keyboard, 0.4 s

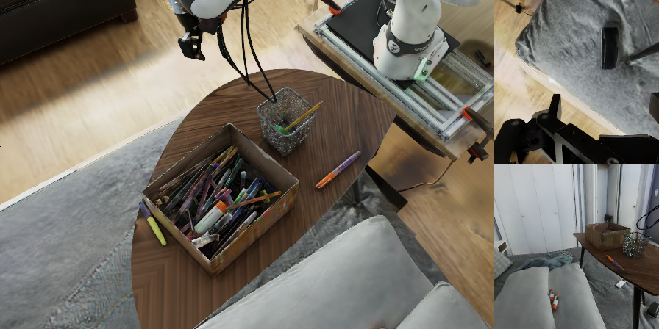R -81 1052 873, 26 96 6, -39 16 -91, 88. Camera 1075, 1 89 46, 100 -1 0

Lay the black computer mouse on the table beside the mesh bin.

> d2 f128 w47 i3 q2 l6
